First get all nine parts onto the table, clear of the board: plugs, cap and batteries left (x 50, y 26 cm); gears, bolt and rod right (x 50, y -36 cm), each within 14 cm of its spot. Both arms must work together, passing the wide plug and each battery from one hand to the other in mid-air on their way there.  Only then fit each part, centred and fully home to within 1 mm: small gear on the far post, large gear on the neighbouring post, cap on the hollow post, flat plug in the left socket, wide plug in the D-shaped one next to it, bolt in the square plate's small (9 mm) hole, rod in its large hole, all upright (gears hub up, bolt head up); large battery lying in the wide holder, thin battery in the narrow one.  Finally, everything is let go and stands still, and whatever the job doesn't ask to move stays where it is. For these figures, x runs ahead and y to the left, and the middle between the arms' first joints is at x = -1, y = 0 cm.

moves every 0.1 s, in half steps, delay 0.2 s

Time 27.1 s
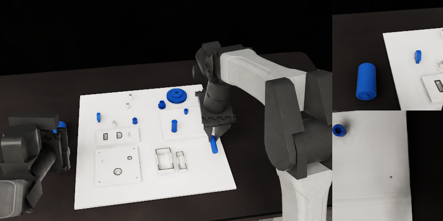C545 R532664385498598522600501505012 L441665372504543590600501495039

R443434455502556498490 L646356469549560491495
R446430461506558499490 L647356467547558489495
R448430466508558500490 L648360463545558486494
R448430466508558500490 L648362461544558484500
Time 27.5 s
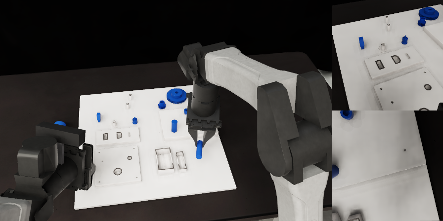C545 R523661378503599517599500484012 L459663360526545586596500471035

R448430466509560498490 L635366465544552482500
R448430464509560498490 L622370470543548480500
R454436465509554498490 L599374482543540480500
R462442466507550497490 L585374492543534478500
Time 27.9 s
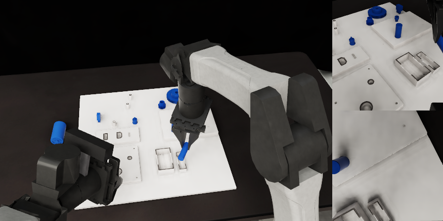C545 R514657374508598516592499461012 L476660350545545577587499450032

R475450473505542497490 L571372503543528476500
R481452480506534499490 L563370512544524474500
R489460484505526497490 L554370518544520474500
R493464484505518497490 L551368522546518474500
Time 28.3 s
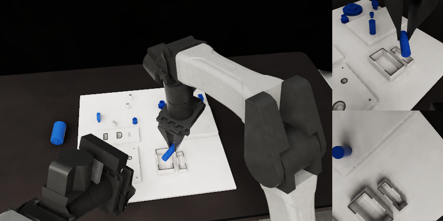C545 R508654370511598515582499443012 L482660345551547572582498443032

R496464489505512497490 L550366524546518474500
R498468491505508497490 L550364526548518472500
R500468492505504497490 L550364528548518472500
R500470492505504497490 L545370529546516474500
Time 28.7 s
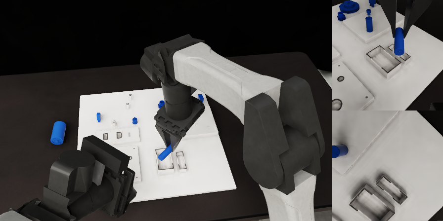C545 R506653369512598514577499437012 L483661344552548571581498442032

R500472492505502497490 L539384530541512475500
R499474494 L532402533536508480500
R499480494 L524418533532504484500
R501484496 L517438528525500486500
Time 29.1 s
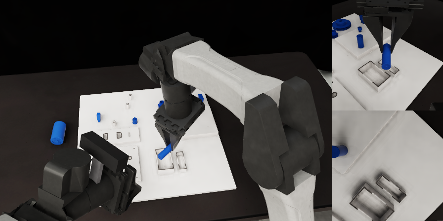C545 R506651368513598514576499435012 L486654343558541570578498437032

R502488498 L508456522520498490500
R500488500 L505468515514498492500
R500490502 L502478511509498496500
R500494502 L501488506
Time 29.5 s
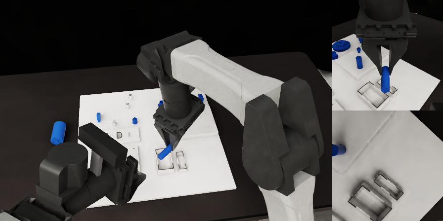C545 R506650367515598514576498435012 L489646347562530573576500435032

L499494504
L497498504
hold
hold
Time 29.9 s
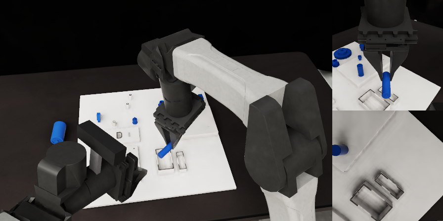C545 R506648367514598515576499435012 L489644348562526574576501435032

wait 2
L498504500
L498504500
L498504500
L498504500
L498504500
L518506522
L537508540496498501500
L544512549
L540520546
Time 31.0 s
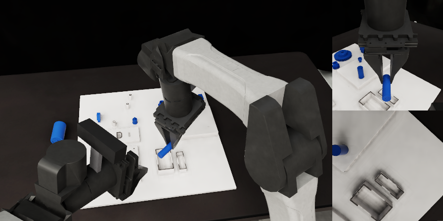C545 R506648367514598515576499435012 L491643349563526574576501435032

L529522540498494500500
L525522537498494498500
L518516526
L516514523
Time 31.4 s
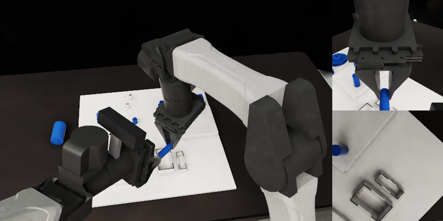C545 R506648367514598515576499435012 L497645356563528573575502434032

L514512521
L518514524
L517518519
L512516514
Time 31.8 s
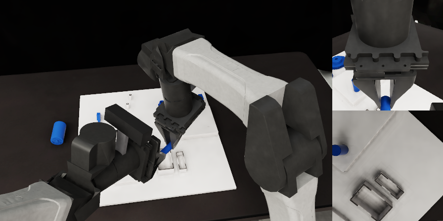C545 R506648367514598515576499435012 L499645359562527573576502435032

L510518512
L512518514
L510518514
L508518512
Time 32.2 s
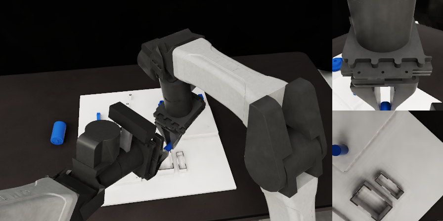C545 R506648367514598515576499435012 L501646361562526574576502435032

L507518507
L507518507
L505518505
L505518505
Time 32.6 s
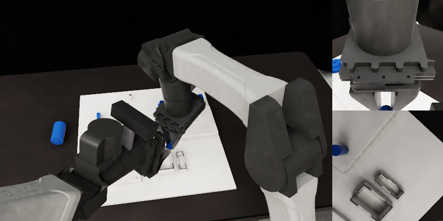C545 R506648367514598515576499435012 L501646362562526574576502435032

L503518505
L503518505
L504516503
L502510500
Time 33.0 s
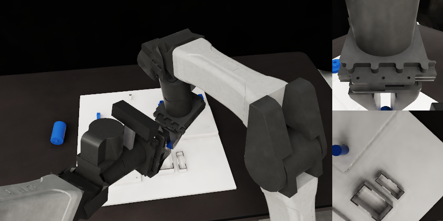C545 R506648368514598515576499435012 L502646362562526574576502435032

hold
hold
hold
hold
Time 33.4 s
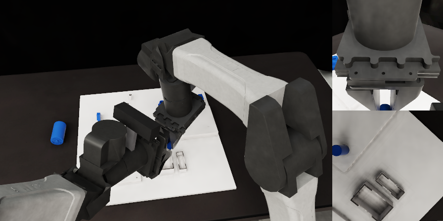C545 R506648368514598516576500435012 L502648362561527574577501436032

hold
L498504500
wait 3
L498502500500500500488
L498500502500500500488
L498500502500500500477
L498500502500500500483
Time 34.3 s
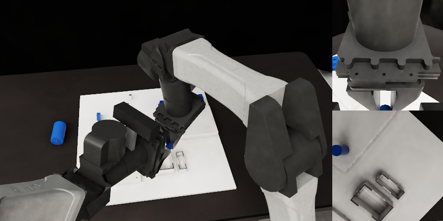C545 R506648368514598516576500435012 L502648362561527574577500436020

L498500502500500500488
L500500500500500500489
L500500500500500500489
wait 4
R502500500500502500518
R504500503500500500518 L500502500
R504500503500500500517
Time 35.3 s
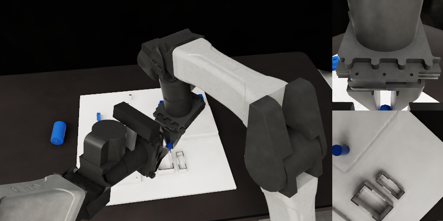C545 R506648368514598516576500435012 L502648363561527574577500436011

hold
hold
hold
R505494505 L495500493
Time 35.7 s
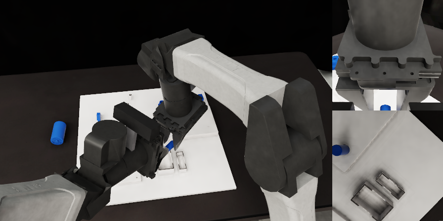C545 R506648368514598516576500436030 L502648363561527574577500436011

R508488510 L488500488
R522478525 L473500470
R538472538 L460502454
R553482545503496494500 L435500457500494500490
R559496542506488489500 L415496476502486500490
R555504533509484485500 L413498487502484500490
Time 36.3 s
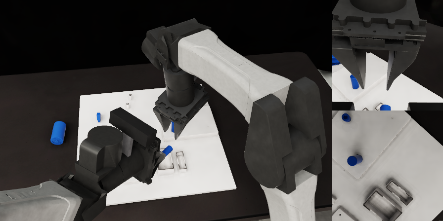C545 R508644374511597521576505435030 L499649359561528575578500437011

R540508534517480485500 L414508500500482502490
R534510535523480486500 L417514511498482502490
R532508535527480485500 L415512520500480502490
R527492528526484491500 L439510509500486502490
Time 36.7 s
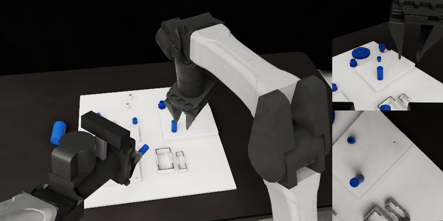C545 R513644379512596524580505440030 L488648359553526581583501445011

R526476533532486492500 L444510508500488502490
R527470538536484493500 L439512513500486502490
R531476541538484491500 L421514522500480502490
R533482543538482491500 L414518526500476502490
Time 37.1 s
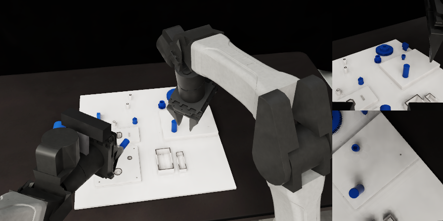C545 R516648383513593533586506449030 L475649365542526587590501456011

R532484545539482489500 L417524527498476502490
R530482546539482489500 L417524529498476502490
R530478546541482489500 L415518531500476502490
R528476546542482492500 L414510535502474500490
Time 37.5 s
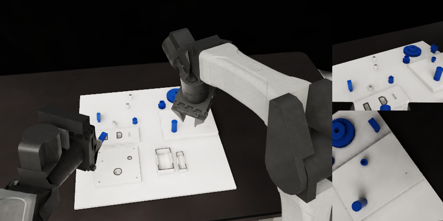C545 R518650387512588546591509459030 L462651370530526592595500468011

R530474546542482492500 L415500539504474501490
R528474548542482492500 L414494545506472501490
R526472548540482491500 L411486548508472501490
R524474545540482491500 L409486550508470501490
